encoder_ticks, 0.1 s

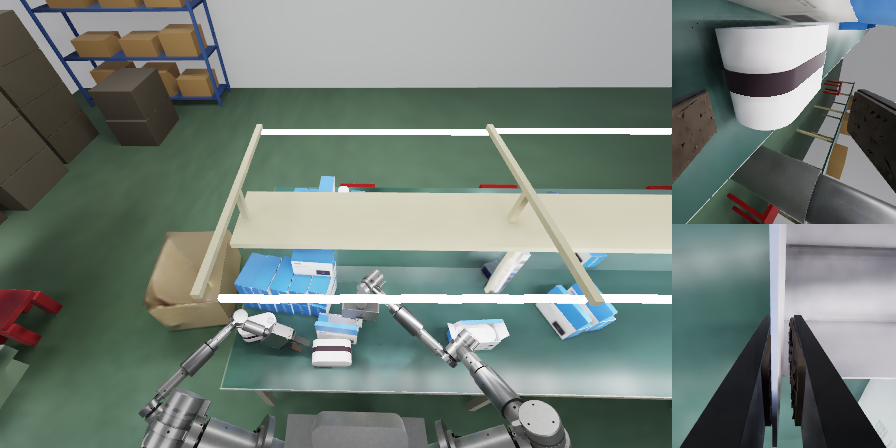R joints 154 -102 -111 -56 35 101 -128, 466 -39 109, 0 2 -100, 9 100 2, 6. L joints 74 81 -69 -82 -97 66 -6, 361 199 101, -14 -87 -48, -1 -48 88, 77. Camera -63 32 1364, 66 2 -75, 2 -100 -1
3799,884,783,1411,2445,3196,596,6,2890,2968,1266,1115,941,2804,1975,77

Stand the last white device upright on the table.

3795,877,791,1411,2435,3199,593,4,2883,2990,1270,1164,927,2819,2012,78
